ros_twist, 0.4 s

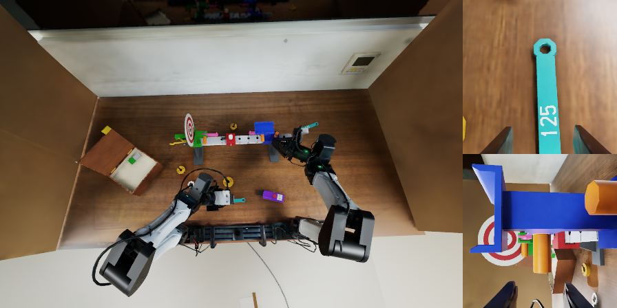R 342 -159 215, 50 85 -15, -3 -16 -99, 28. L 141 50 49, 3 -67 -74, -100 -1 -3, 36. Camera 40 22 909, 35 0 -94, -3 -100 -1

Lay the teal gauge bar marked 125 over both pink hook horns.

right_twist: {linear: {x: 0.000, y: 0.000, z: 0.000}, angular: {x: 0.00, y: 0.00, z: 0.00}}
right_gripper: {position: 0.029}
left_twist: {linear: {x: -0.004, y: -0.026, z: -0.036}, angular: {x: 0.01, y: 0.02, z: 0.02}}
left_gripper: {position: 0.035}
